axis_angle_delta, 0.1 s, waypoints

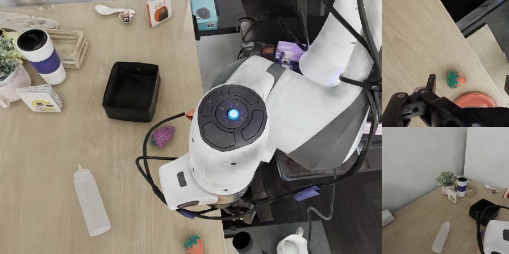R 404 389 166, -2 1 -100, -80 60 2, 88. Camera 468 526 757, -6 -47 -88, -99 12 0

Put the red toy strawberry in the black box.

position: 3.1 3.7 -3.7; rotation: -0.02 -0.08 1.00 10.0
